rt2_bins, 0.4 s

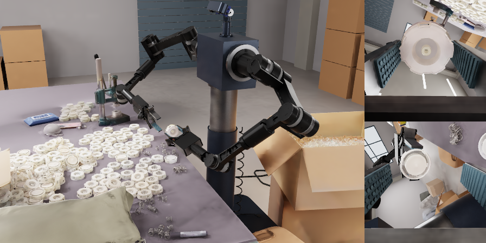R 335 -22 187, -35 87 -34, -19 -42 -89, 80. L 298 68 179, 13 -99 2, 91 11 -40, 60. Camera 868 1736 873, -33 -88 -34, -94 35 0

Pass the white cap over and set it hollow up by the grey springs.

0 143 121 119 114 107 147 6 130 143 119 157 129 125 108
